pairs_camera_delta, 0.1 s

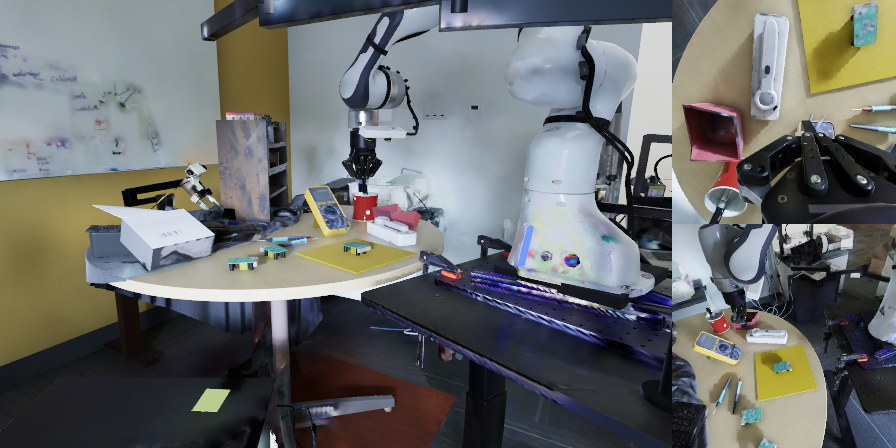R 76 -105 1231, -1 98 22, -86 10 -50, 0. Camera 304, -1 -98 -21

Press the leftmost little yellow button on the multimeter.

position x=-44 y=-15 z=+20 rotation rx=-0.4 ry=+1.1 rz=-0.9 grip=-1
